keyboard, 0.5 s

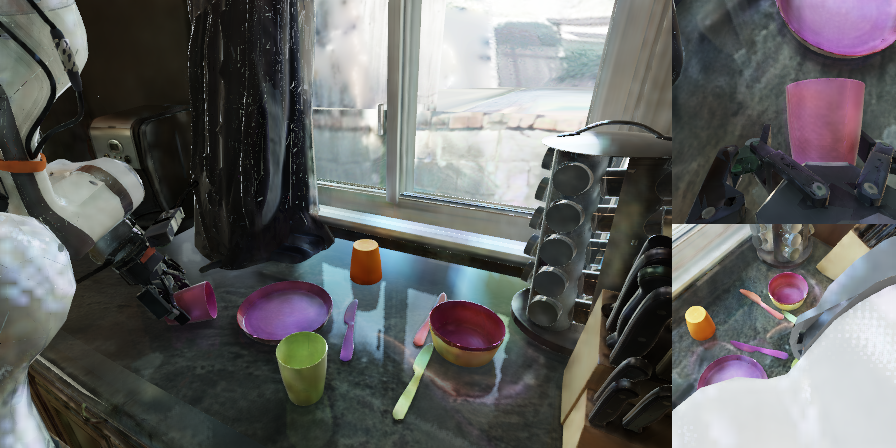R -312 439 589, 50 86 9, 22 -3 -98, 88. Camera 457, -2 41 91, 100 4 0

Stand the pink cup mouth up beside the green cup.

> d1 f1 k6 j24
